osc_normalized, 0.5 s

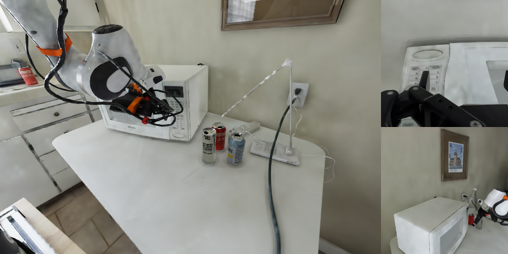R 524 43 178, 43 11 -89, -19 98 3, 88. Camera 92 -364 457, 75 43 -50, 48 -88 -5

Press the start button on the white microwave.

[0.001, 0.000, -0.001, 0.003, 0.007, -0.006, -0.99]
